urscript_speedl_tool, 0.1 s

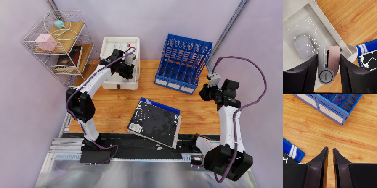R 366 664 402, -20 58 79, 97 0 24, 9. L -90 672 551, 47 74 48, 78 -8 -63, 34. Camera 860, -1 86 51, 100 1 0

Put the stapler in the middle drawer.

speedl(in_tool([0.000, 0.000, 0.000, 0.00, 0.00, 0.00]), a=5) # right
rq_move(231) # right
speedl(in_tool([-0.031, -0.254, -0.025, 0.81, 0.03, -0.64]), a=5) # left
rq_move(255) # left
